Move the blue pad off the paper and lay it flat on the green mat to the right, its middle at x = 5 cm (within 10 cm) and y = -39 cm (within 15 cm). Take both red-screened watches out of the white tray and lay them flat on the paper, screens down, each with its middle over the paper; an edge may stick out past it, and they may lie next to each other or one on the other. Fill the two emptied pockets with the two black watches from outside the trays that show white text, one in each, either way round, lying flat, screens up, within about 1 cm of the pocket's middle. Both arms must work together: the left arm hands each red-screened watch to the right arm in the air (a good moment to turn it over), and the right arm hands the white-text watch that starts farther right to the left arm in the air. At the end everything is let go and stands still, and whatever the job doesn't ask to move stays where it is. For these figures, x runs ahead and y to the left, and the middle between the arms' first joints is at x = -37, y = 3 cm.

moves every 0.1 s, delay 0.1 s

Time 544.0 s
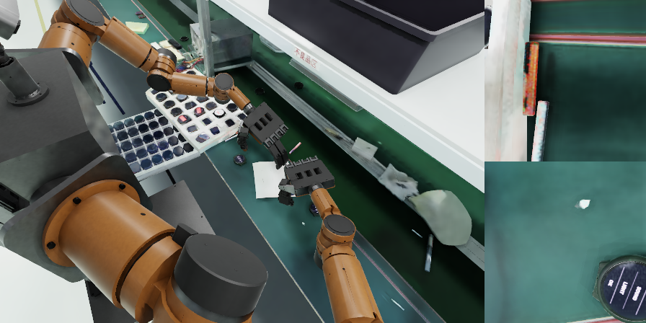C553 R549698362501597474451478416081e553635242 L517699419476596518596525493135e416644468

R500501490 Le501498506
R500501490 Le501498507
R499500489
R499500489
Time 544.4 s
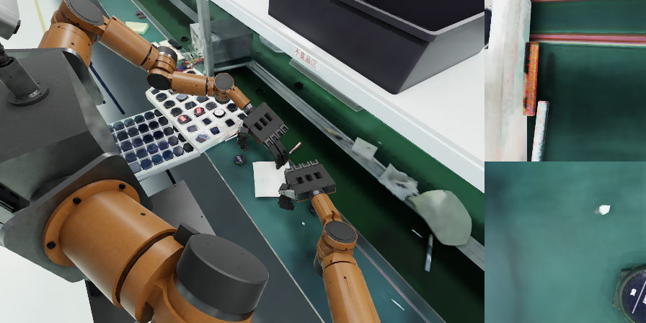C553 R549698357501597474451478416081e552634238 L517699419476595518596525493135e416644470

R499501491
R499501493
R500501493
R500502493
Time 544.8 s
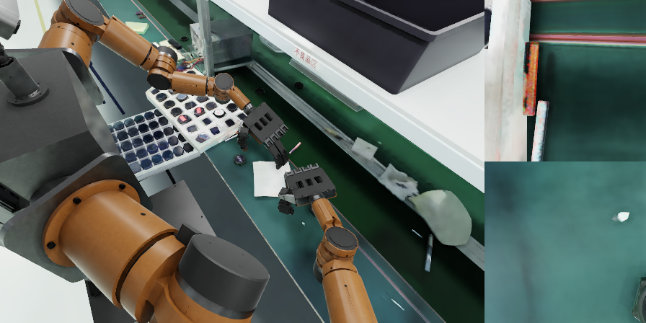C553 R549698354501597474451478416081e551634234 L517699419476596518596525493135e416644470

R499502493
R499502493
R500501493
R499501493
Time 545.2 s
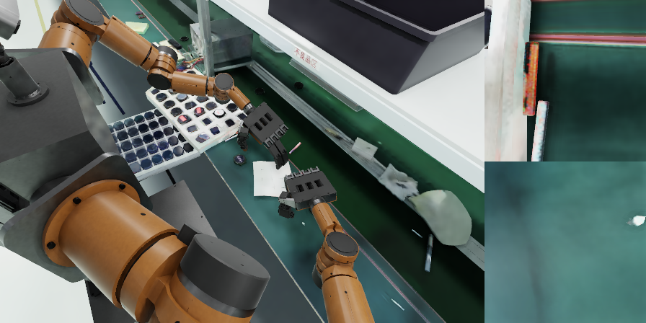C553 R548699351501597474451478416081e550634231 L517699419476596518596525493135e416644470

R499501493
R500500493
R500500492
R499500493 Le501498506
